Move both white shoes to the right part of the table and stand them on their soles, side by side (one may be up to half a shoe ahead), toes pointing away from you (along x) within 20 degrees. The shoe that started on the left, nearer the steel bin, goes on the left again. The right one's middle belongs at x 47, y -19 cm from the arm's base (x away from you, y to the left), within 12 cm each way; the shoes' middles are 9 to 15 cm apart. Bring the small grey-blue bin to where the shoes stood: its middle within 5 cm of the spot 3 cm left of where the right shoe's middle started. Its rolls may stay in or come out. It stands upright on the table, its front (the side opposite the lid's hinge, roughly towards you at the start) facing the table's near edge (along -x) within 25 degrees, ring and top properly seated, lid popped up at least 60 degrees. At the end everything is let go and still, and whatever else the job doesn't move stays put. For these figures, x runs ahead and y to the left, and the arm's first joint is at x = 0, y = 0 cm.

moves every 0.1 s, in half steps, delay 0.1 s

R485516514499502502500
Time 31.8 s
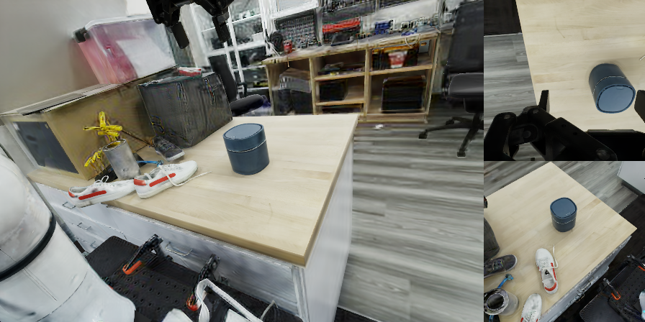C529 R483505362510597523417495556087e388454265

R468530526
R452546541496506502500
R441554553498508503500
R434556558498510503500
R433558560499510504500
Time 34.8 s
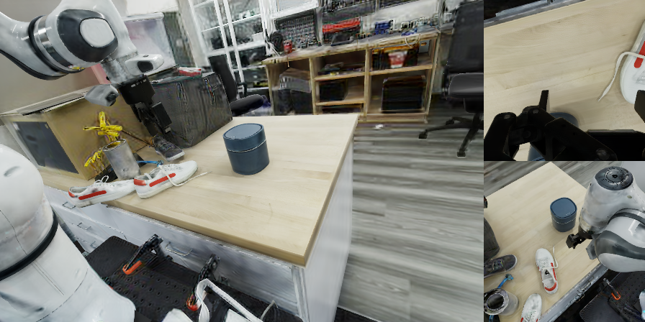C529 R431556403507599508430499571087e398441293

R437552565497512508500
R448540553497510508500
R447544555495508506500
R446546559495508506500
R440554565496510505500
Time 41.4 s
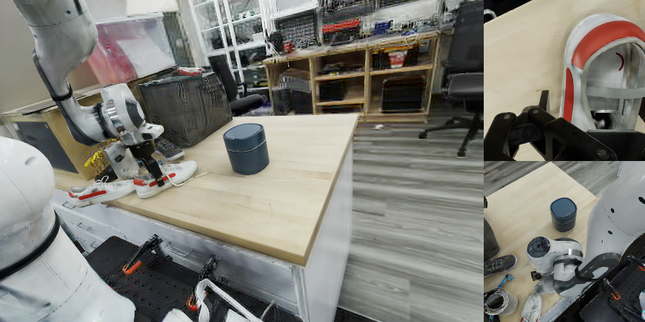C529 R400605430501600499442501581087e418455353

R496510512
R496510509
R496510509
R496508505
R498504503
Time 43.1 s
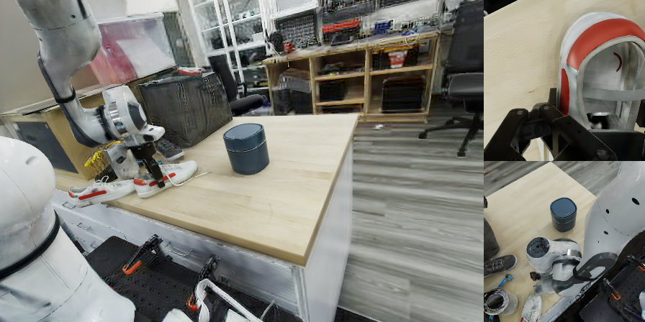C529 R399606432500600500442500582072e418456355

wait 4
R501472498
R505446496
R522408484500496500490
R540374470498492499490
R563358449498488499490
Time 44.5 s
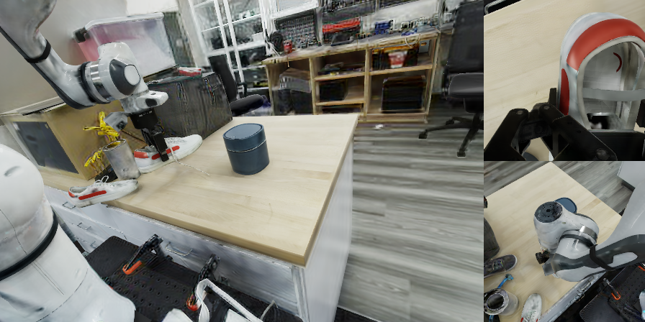C529 R416578426500600500437500577072e413443330

R577440423499486502490
R553460439499488502490
R555466443498490503490
R559470441498488503490
R569470437499488504490
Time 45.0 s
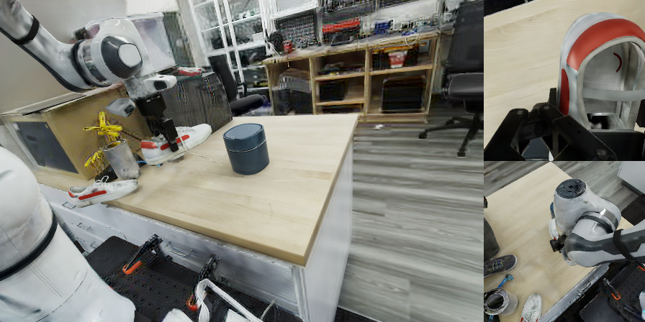C529 R429569416502600500432501573072e408440317

R555476449499490504490
R559480447499490504490
R561482445499490504490
R570484440499488504490
R555488449501492506490
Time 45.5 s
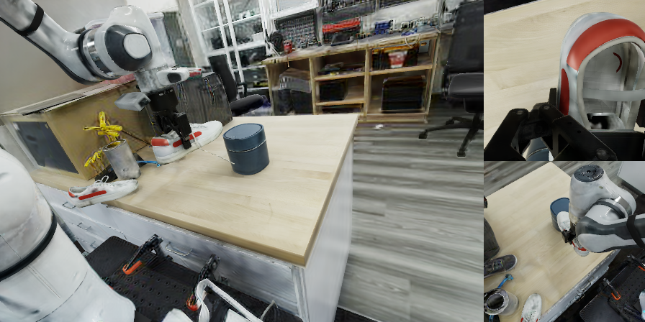C529 R441566408502600500428502570072e407439311

R557490447501490506490
R561492445499490504490
R570492440500488503490
R556492452500490503490
R561492448500490503490
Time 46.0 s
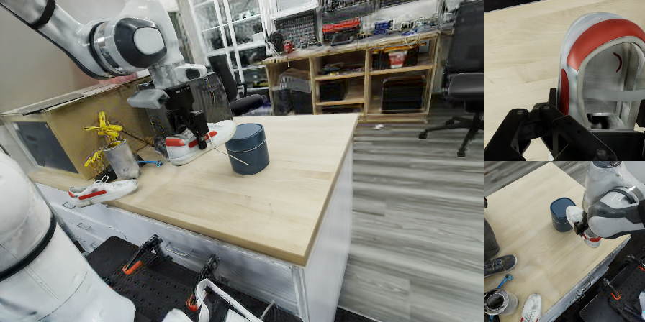C529 R454565400501600500426501567072e408439308

R565492446499488502490
R575492439499488502490
R561492448499488502490
R564496448499488502490
R566498444498488499490
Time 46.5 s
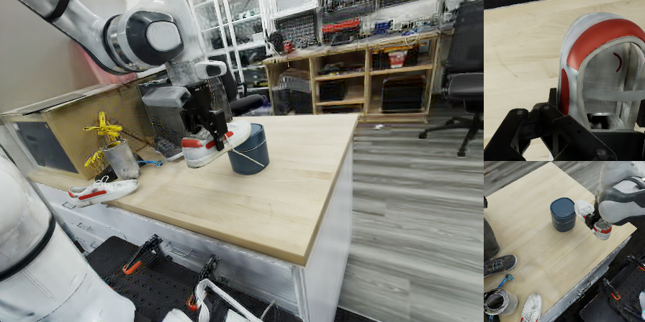C529 R466565393500600500423500564072e409439307

R575502439498488499490
R560502450498490499490
R563508452499490502490
R567516453500488500490
R578522448500488500490
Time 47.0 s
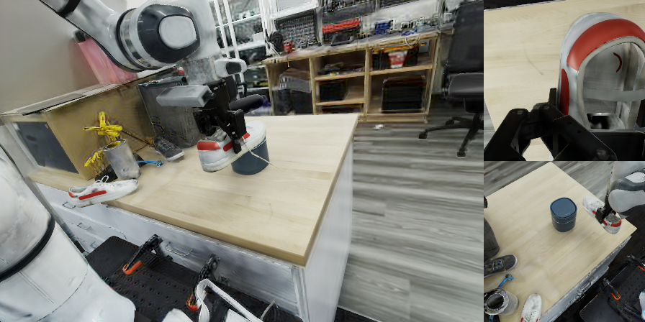C529 R477565385500600500421500562072e410439306

R567520460500490500490
R571526461500490500490
R575532463500490500490
R584536460498488499490
R573530469498490499490
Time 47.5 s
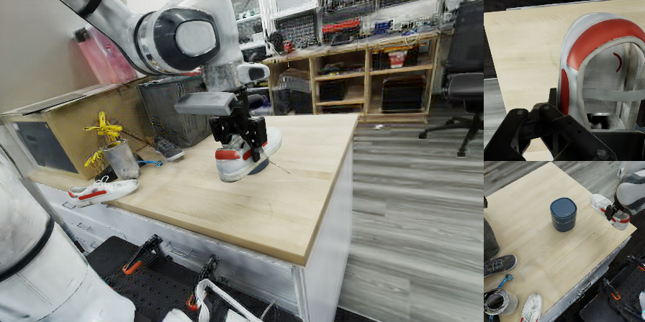C529 R487570376500600500419499559072e415439308

R571540471498492499490
R570550472500492500490
R577560467500492500490
R563550475500492500490
R552562484500494500490
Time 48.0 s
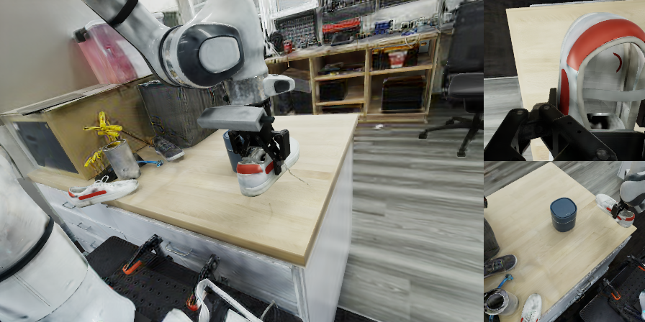C529 R497577370500600500418500557072e422440313

R539574491500494500490
R532588497502494501490
R527572497
R522570501
R518562503
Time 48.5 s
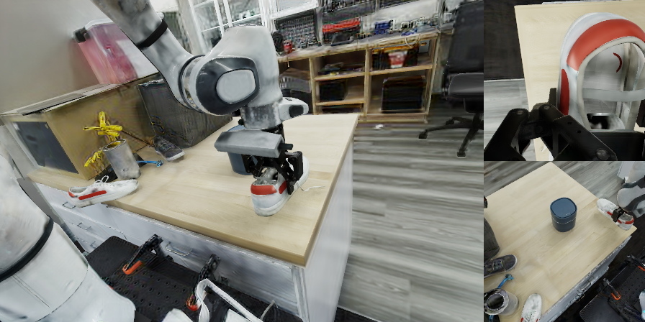C529 R502590367500600498417501556072e431444321

R515558506
R512552507
R511546508
R510534510
R510528510
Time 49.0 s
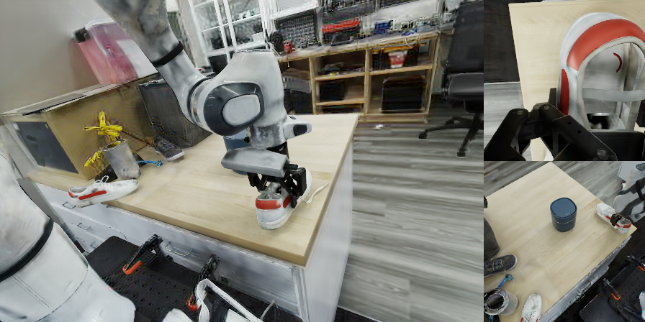C529 R502599367500600498417501555072e438447327

R510524510
R510522507
R510524507
R510524507
R510522507
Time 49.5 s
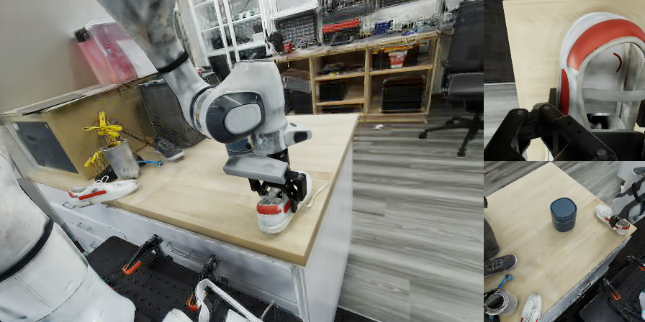C529 R502603367500600498417501555072e440449330

R511516506
R511510506
R511506506
R511504506
R509504504
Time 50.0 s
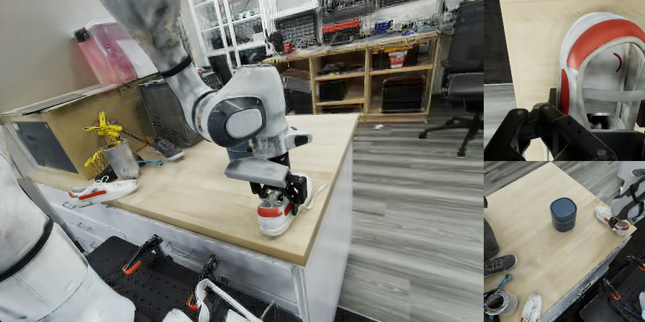C529 R502605367500600498417501555072e442450331

R508504503
R506504502
hold
hold
hold
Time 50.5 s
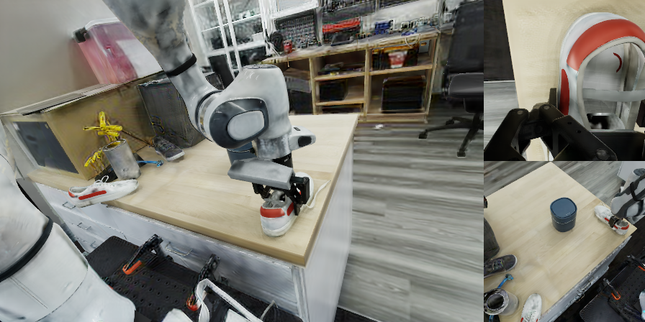C529 R504606368500600500416500555072e443450331

hold
hold
R497498500500500500515
R497498500500500500515
R497498500500500500515
R497498500500500500510
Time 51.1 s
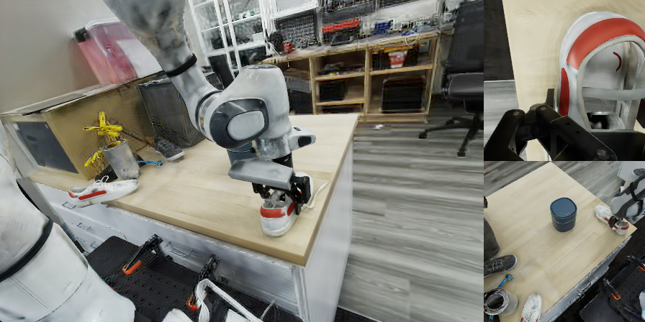C529 R504606368500600500416500554081e443450331

R495500496
R495500496
R495500496
R495500496
R495500496
R495500496
R495500496
R495500496
R495474496
R497448498
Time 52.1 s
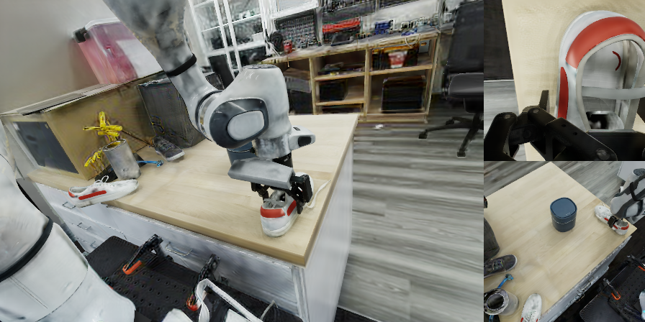C529 R504606368500600500416500554087e442450330

R490408500500502500500
R482378501498504499500
R454392508498508499500
R428416514496512499500
R416448512496512499500
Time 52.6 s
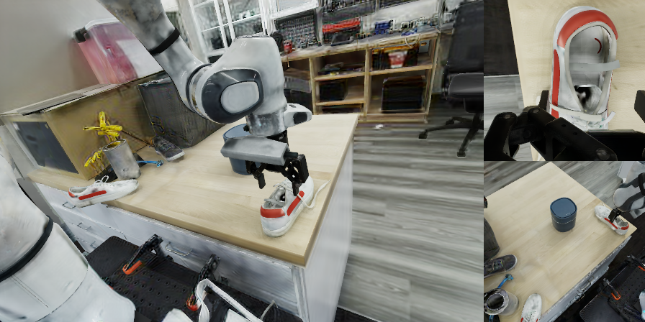C529 R502592371500600502417499556087e434445324

R409474515496512499500
R407488518496512499500
R404494521496514499500
R429494515496512499500
R431494519497512498500
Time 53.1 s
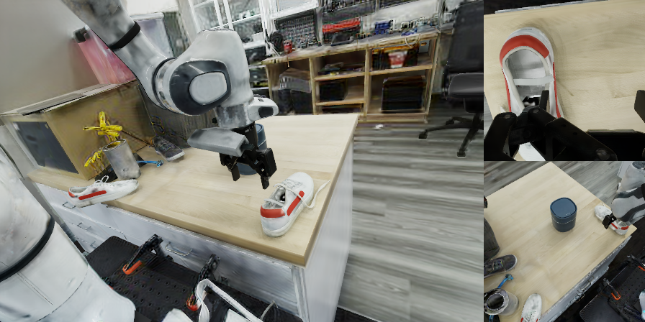C529 R485587376498600501421498561087e424441318

R430494520496512495500
R419494525496514495500
R434494521498510496500
R433494523499510494500
R432494524499512494500
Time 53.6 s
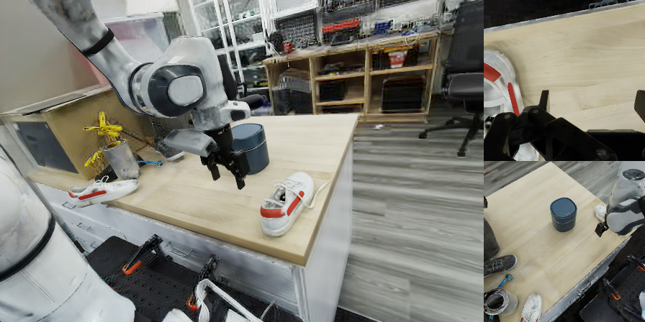C529 R471587380498600500425498566087e419440316

R421494529499514494500
R438494523499512494500
R434494526501512496500
R430494528501514496500
R417496531501516496500
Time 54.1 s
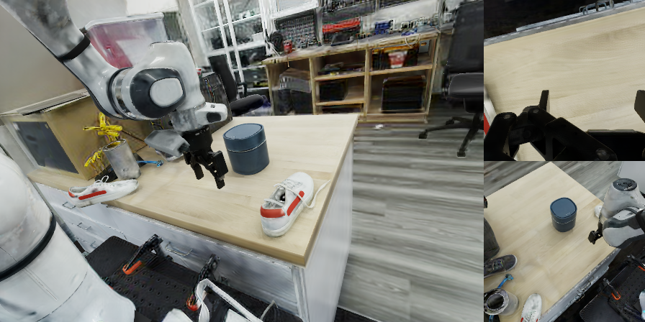C529 R458587385499600499429499570087e415440314

R434496526500512497500
R430496528501514498500
R427496528501514498500
R416496532501516498500
R433496527501514498500
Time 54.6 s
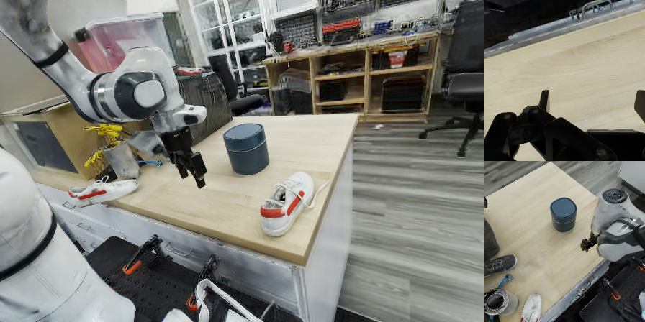C529 R445587390499600499433500574087e412440314

R429496529501514498500
R426496530501516498500
R415496534501516498500
R431496529501514498500
R428494534503514500500
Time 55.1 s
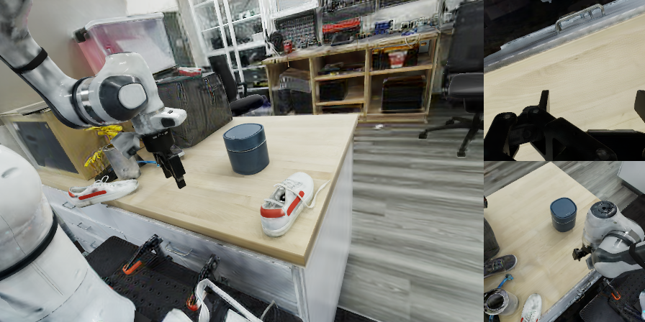C529 R431587394500600499438501579087e409440315

R425494537503516500500
R413494543503516500500
R430496538501514498500
R426498540500514500500
R422500542499514502500
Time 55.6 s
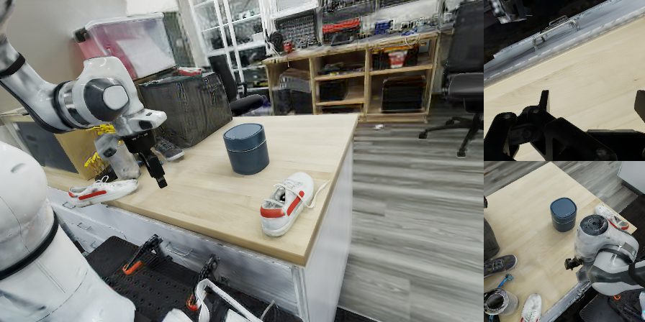C529 R418586398501600500443500582087e406440315

R411502546499516502500
R427504541499514502500
R423506540497514500500
R421506543497514500500
R411506546497514500500
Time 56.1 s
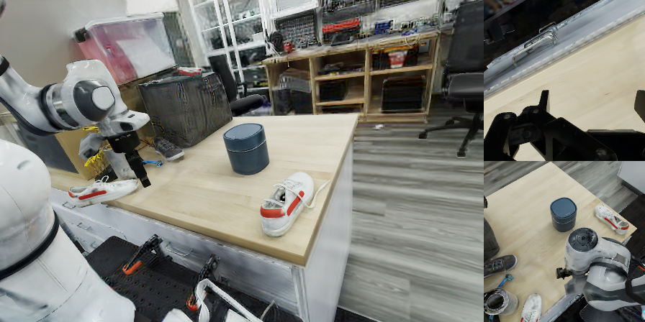C529 R404586403500600501449499586087e405440318

R427506538497510500500
R426506540496512499500
R423506540496512499500
R412506544496514499500
R428506536494512498500
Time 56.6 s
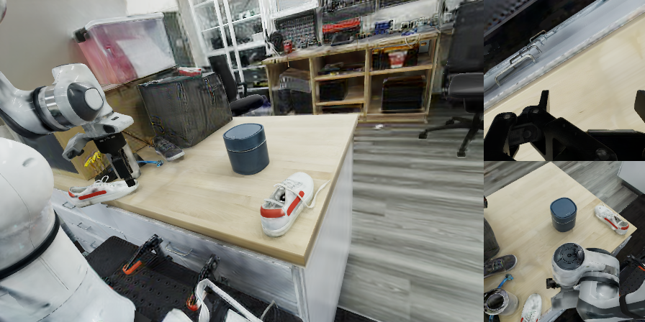C529 R390586409500600502455498589087e405441323

R425506537494512498500
R421506539494512498500
R411506543496514499500
R428506536496512499500
R425506537494512498500
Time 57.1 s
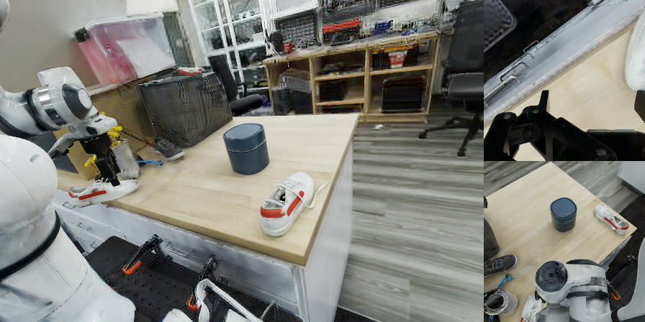C529 R376586414499600502461498592087e405443329

R423508540495514496500
R412506544495514496500
R429508539495512496500
R427508541495512496500
R425510544497514498500
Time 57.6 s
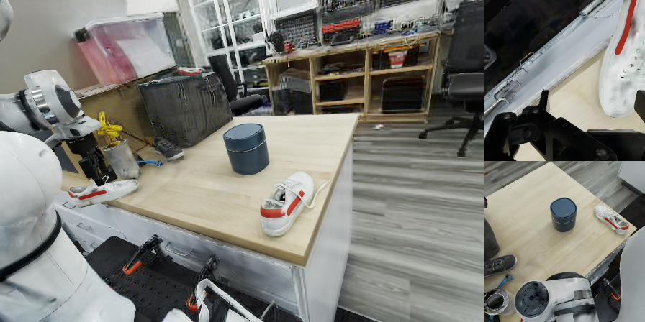C529 R362585418499600501467498594087e404445337

R415510547497514498500
R433510540498512496500
R436510542496512495500
R443512543496512495500
R446510542498512493500
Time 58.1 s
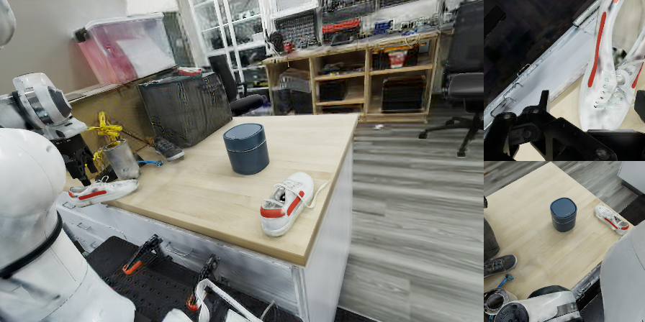C529 R349585423497600501472499596087e402449343

R450512540498512493500
R458512536498510493500
R473512530499508494500
R479512529499506494500
R485510526499506494500
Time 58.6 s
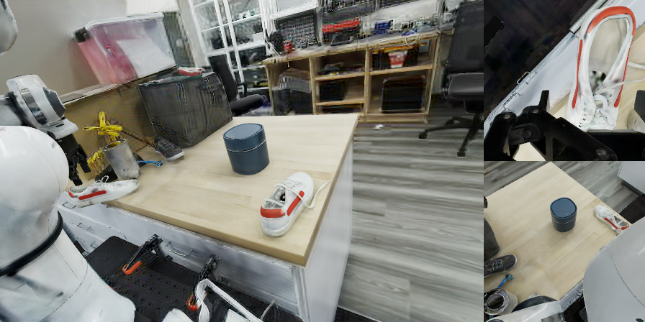C529 R340585426497600500476499597087e400452349

R485510526500506493500
R484508525500506493500
R482508524500506493500
R482508524500506493500
R488510523500506493500
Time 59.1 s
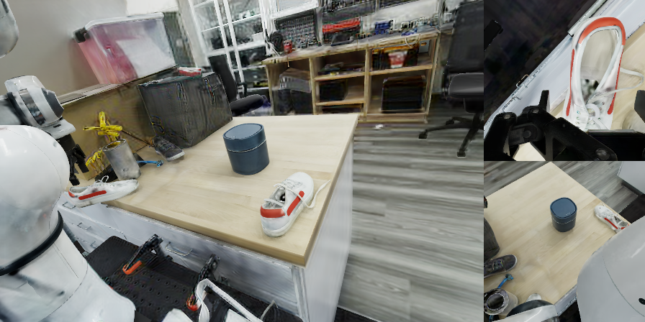C529 R336585428497600500478499597087e399453350

R493510522500506493500
R500510520500504493500
R501510518500504493500
R504510518500504493500
R502508517500504493500
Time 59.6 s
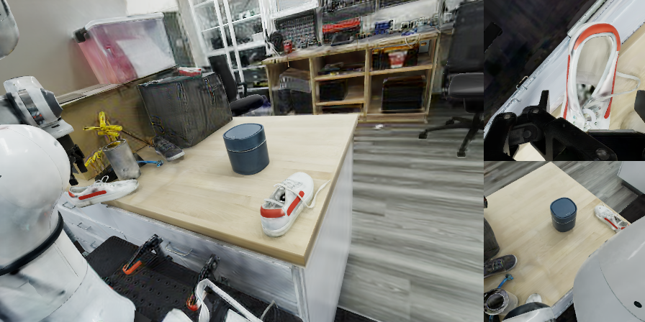C529 R335586429497600500479500598087e398454352

R501508516499504494500
R498506509
R498504506
hold
hold
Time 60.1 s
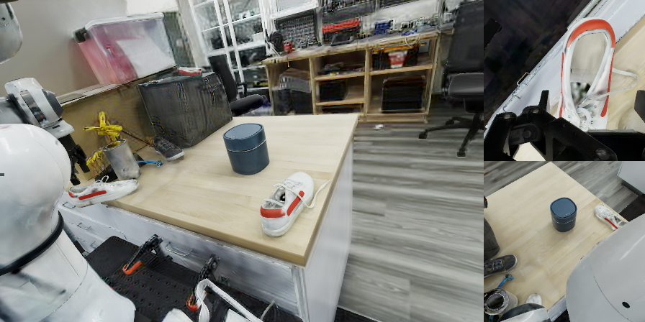C529 R335587431500600499481500598087e397456354

hold
R502496497
R502496497
R502496497
R502496497
R502496497
R502498497
R502498497
R502498497
R502498497
R502498497
R502498497
R502498497
R501500496
R501500496
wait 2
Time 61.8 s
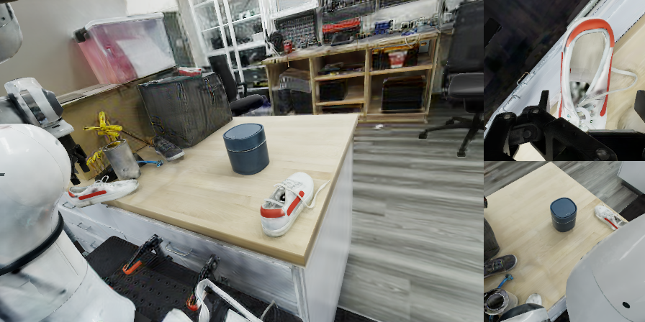C529 R335587431500600500481500598087e397456354

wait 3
R499520504500504500500
R501542508500506500500
R501560508500508500500
R496574512
R492566514
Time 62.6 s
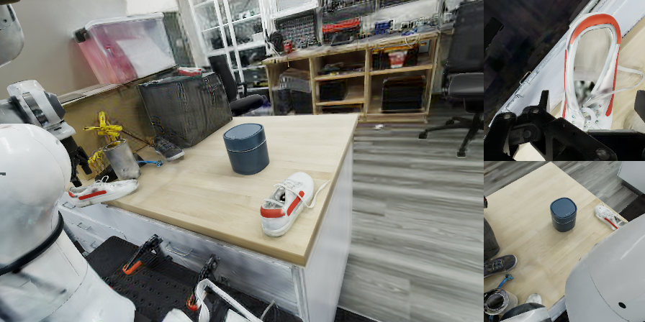C529 R337590430501600499483502598087e397456354

R489562514
R489556514
R488550516
R488544516
R487540518
